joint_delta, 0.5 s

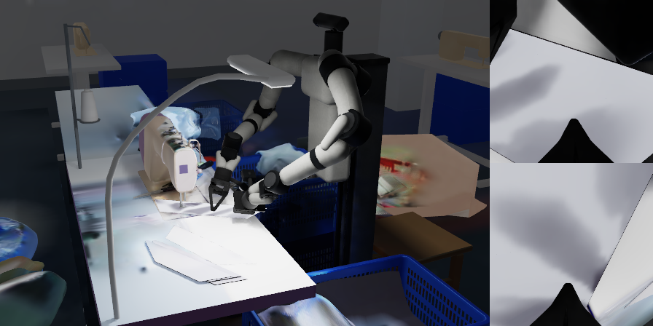R joints -8 41 -44 -119 -81 -16 -51, 408 7 15, 41 37 -83, 23 84 49, 0. L joints -34 58 -73 -103 7 -8 -30, 327 61 15, 5 -73 -68, -98 9 -17, 0. Camera 896 1710 819, -31 -89 -34, -94 33 0

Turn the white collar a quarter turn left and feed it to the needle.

R484501492512453472510500 L512477502498556547492500
